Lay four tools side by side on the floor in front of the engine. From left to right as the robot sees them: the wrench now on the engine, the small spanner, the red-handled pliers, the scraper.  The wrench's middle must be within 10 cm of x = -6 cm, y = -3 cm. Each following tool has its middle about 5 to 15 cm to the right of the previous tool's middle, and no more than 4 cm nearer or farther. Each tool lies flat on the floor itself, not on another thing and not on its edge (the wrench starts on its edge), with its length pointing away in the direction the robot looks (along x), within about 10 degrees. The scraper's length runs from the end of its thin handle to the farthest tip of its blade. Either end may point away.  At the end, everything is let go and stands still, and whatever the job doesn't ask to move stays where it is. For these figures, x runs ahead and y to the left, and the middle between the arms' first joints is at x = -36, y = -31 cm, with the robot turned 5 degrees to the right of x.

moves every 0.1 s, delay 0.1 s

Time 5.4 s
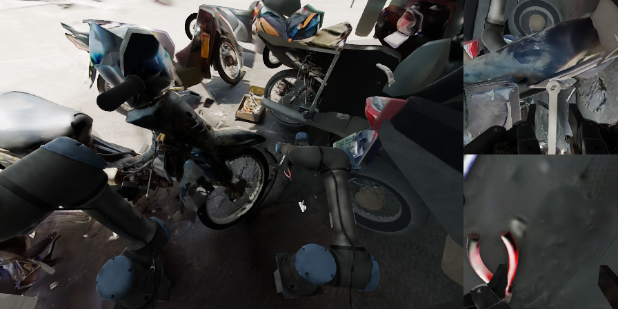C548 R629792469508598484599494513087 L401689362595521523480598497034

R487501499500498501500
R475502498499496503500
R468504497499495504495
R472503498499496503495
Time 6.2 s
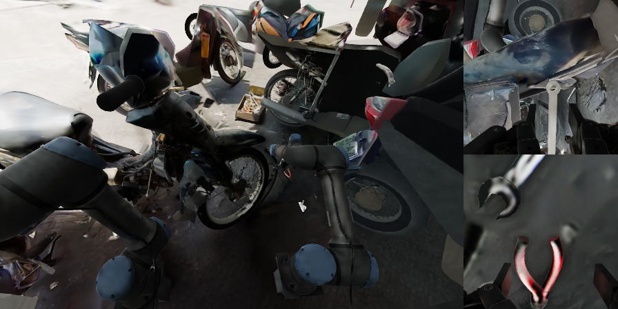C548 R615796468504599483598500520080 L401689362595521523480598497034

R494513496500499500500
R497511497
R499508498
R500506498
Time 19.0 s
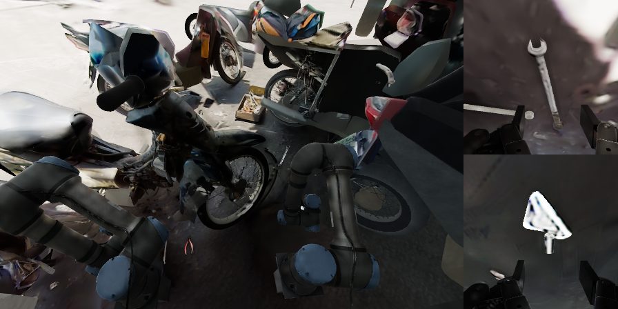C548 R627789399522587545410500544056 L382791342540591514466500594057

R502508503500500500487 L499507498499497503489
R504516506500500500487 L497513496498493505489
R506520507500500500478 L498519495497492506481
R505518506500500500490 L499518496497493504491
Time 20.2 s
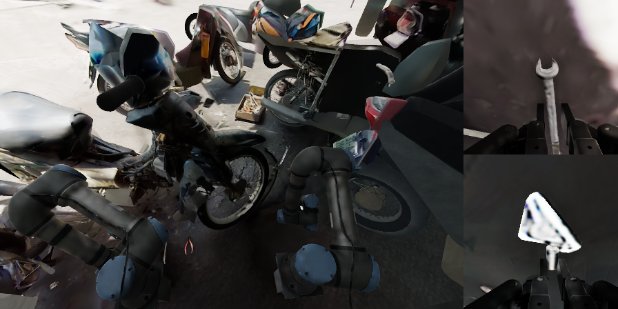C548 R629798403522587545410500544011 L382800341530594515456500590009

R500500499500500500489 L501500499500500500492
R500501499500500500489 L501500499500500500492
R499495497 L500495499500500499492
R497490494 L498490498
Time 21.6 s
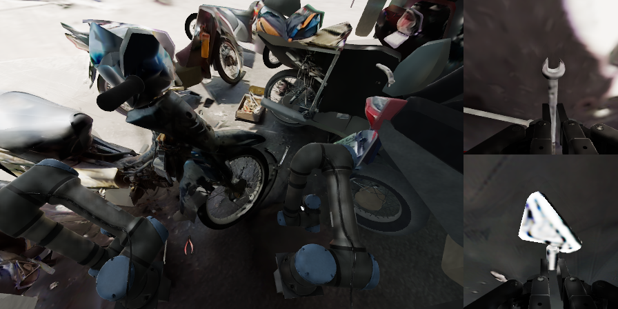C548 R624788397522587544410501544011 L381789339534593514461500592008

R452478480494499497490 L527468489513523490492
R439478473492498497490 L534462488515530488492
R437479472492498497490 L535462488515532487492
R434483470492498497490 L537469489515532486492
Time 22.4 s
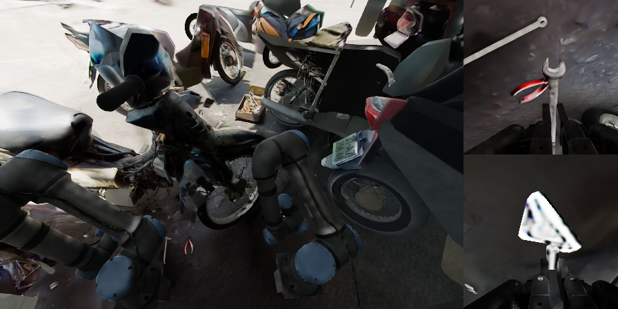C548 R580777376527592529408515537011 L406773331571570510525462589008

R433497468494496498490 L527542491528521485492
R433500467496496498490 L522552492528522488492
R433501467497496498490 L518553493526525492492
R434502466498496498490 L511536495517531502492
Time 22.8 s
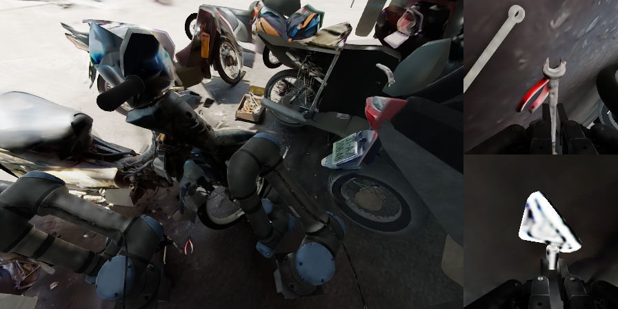C548 R556776364528593525407519532011 L415790328583555509539430560008

R434502466499496498490 L507518495511533510492
R433503467501495499490 L501500498507532517492
R433504466502495499490 L498497499507529517492
R433504466503494499490 L497498500506523515492
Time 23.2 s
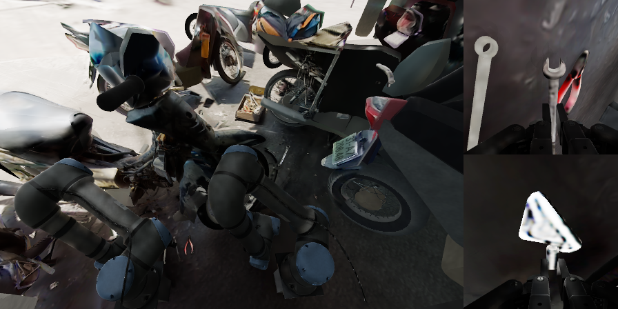C548 R532778351528592527406521526011 L416794327572568484569434530008

R433503467504494499490 L498501500505518512492
R433504468506493500490 L499507500504510507492
R432504469507494500490 L499509501503506504492
R431505472507493501490 L499508500501502502525
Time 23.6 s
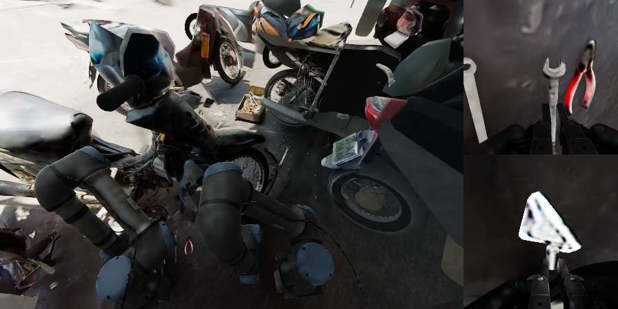C548 R508779339526590535404520520011 L416795327560576477580441514008

R430506475507493501490 L500504500500501501525
R429508482508492503490 L500501500500500500525
R427510486508492504490 L500500500500500500515
R429513501507492506490
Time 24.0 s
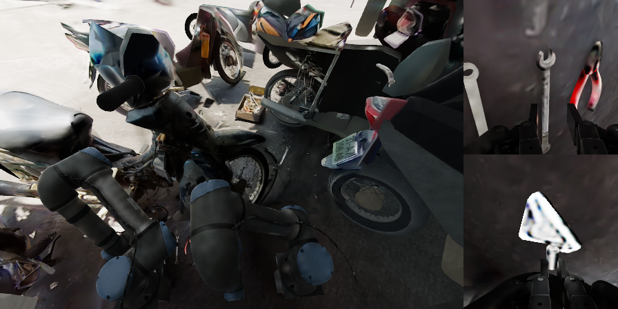C548 R481782331519587546402515512011 L416796327559577477580442513033

R431516513505492507490
R441521528503492508490
R450524535501493508490
R468525533499495507490
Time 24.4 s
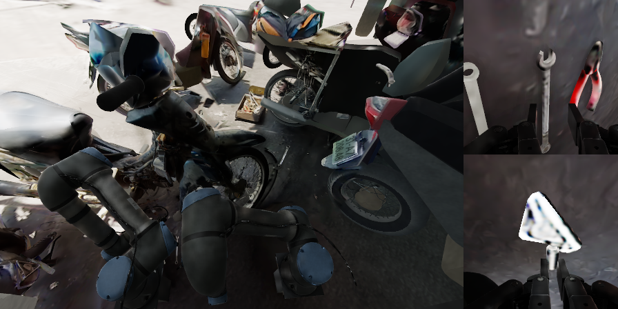C548 R458789338506586551400505503011 L416796327559577476580442514033

R478524526499496505490
R491520514499498503490
R495516508
R500509503500500500519
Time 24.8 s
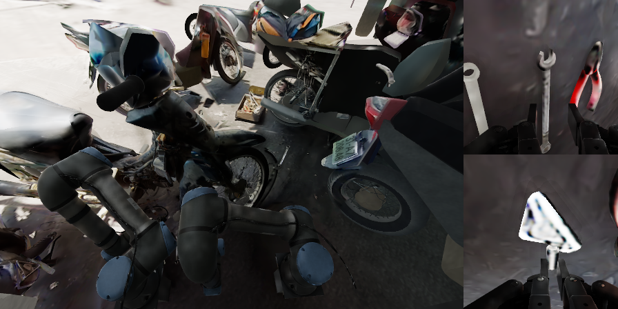C548 R452796344500586550400500500011 L415796327559577476580442514033

R500504501500500500519
R500501500500500500519
R500500500500500500509
R500489499
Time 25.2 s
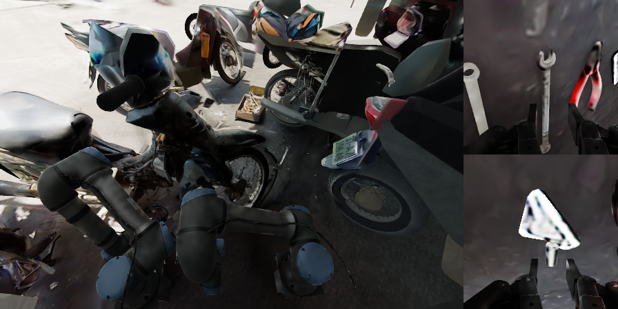C548 R452797345499586550400500499030 L415796327559577476580442514033

R501478497
R499465488500500500518
R498461479501499500518
R498468477501499500536
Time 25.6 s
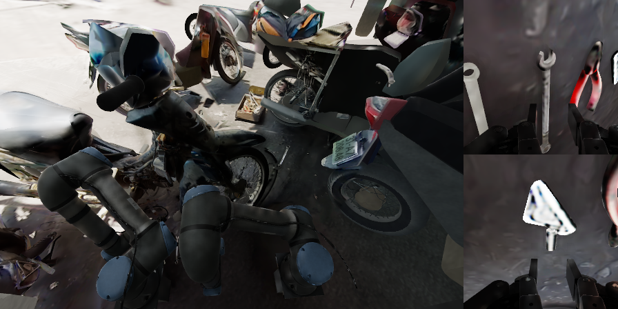C548 R452787341500586550400500499043 L415796327559577476580442514033

R499478481501499500523
R500491490500500500518
R500495495500500500506
R500499500
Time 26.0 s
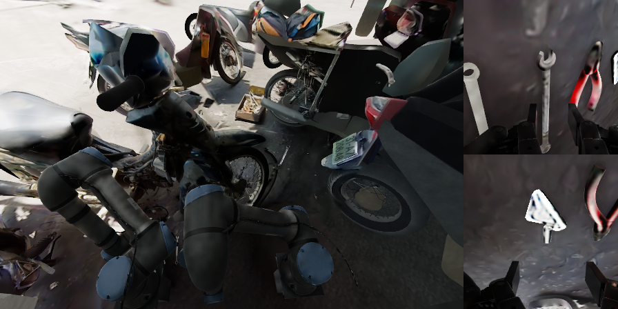C548 R452782336499586551400500498066 L415796327559577476580442514033

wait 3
L501497498499500499500
L502493495498499498500
L505486485493498494500
L508482477490497491500
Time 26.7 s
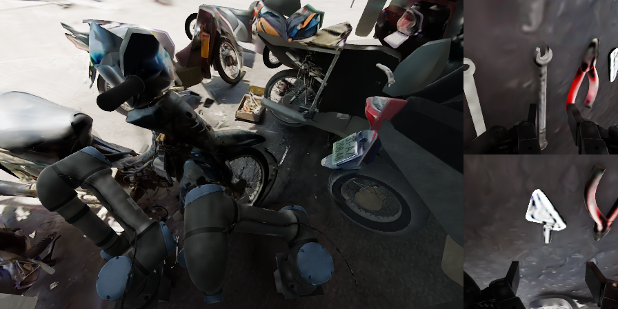C548 R452782336499586551400500498066 L416794325562575475579440516033

L512475462485496485500
L514471452482494480500
L514465443483494476508
L513464442487495475508
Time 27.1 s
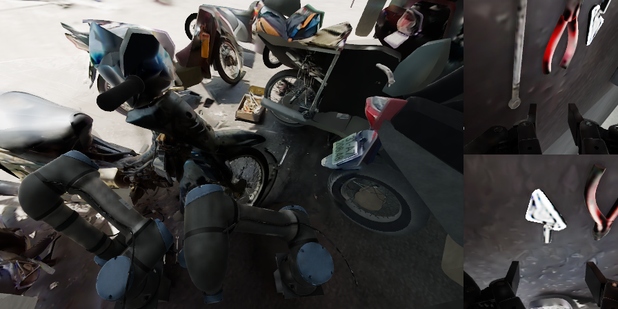C548 R452782336499586551400500498066 L421784309579552466561429534033

L496463458498497488514
L480463475505498501507
L466474505514500516512
L464487524518501521507
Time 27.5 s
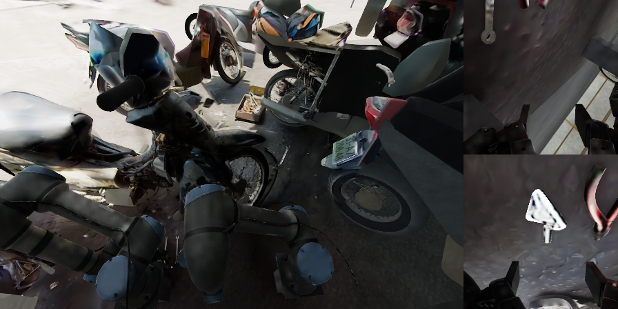C548 R452782336499586551400500498066 L417771298582549470557425533047

L470498533520502521513
L476499528518503517507
L485500519513503510512
L488500514510502507507
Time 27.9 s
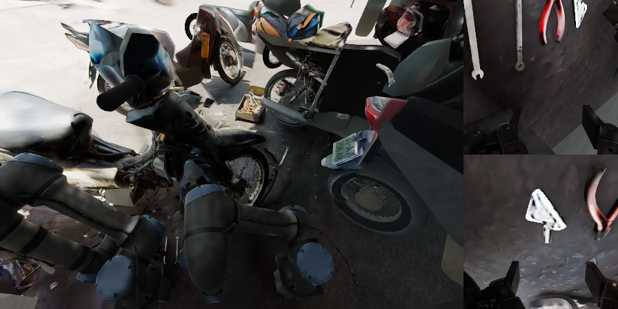C548 R452782336499586551400500498066 L407770309566572481575435515060

L495500507505501503506
L498500503
hold
hold
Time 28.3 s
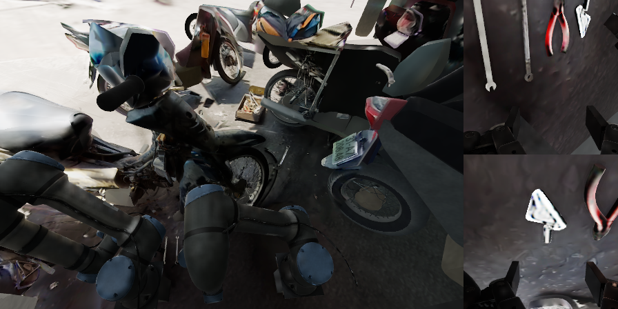C548 R452782336499586551400500498066 L405770311564575484577437511066

hold
hold
hold
hold
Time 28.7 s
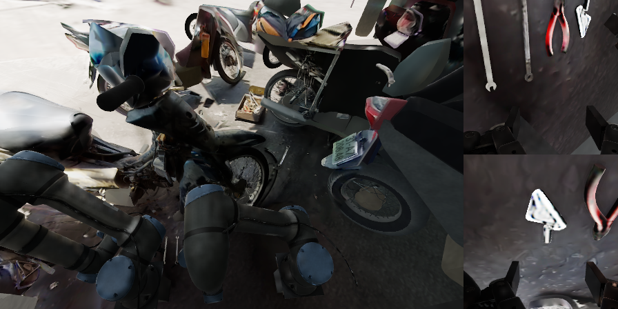C548 R452782336499586551400500498066 L405770311564575484577437511066

hold
hold
hold
hold
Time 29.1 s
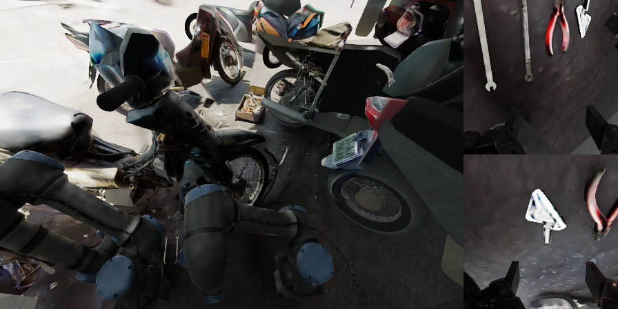C548 R452782336499586551400500498066 L405770311564575484577437511066

hold
hold
hold
hold
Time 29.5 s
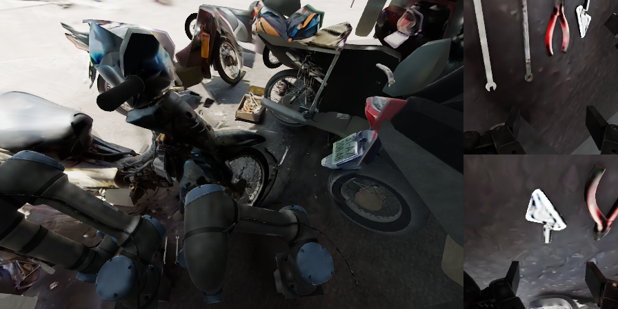C548 R452782336499586551400500498066 L405770311564575484577437512066

done
